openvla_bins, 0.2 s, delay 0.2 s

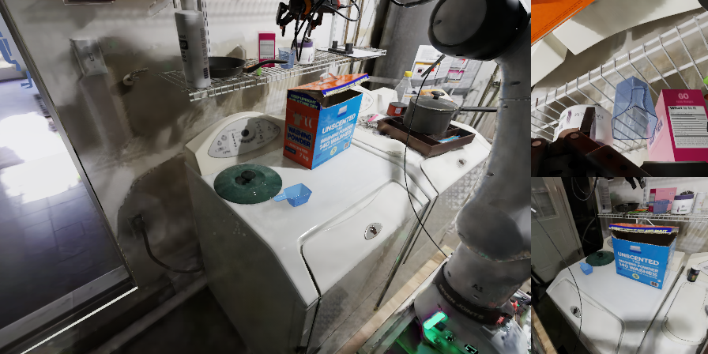R 106 -493 894, -8 39 92, -99 5 -10, 87. Camera 555, 2 -82 -58

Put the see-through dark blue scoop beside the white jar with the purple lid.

done
